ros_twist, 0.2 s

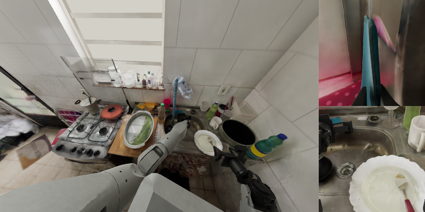R 466 -175 247, 84 34 -42, 35 -93 -7, 89. L 789 156 57, 82 46 -35, -32 -14 -94, 11. Base. Head 25 46. Camera 128 79 794, 65 30 -70, 43 -90 0

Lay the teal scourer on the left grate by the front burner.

right_twist: {linear: {x: 0.000, y: 0.000, z: 0.000}, angular: {x: 0.00, y: 0.00, z: 0.00}}
right_gripper: {position: 0.089}
left_twist: {linear: {x: -0.012, y: -0.079, z: 0.092}, angular: {x: 0.01, y: -0.03, z: 0.01}}
left_gripper: {position: 0.000}
cmd_vel: {linear: {x: 0.000, y: 0.000}, angular: {z: 0.00}}
head: {pan: 0.00, tilt: 0.00}
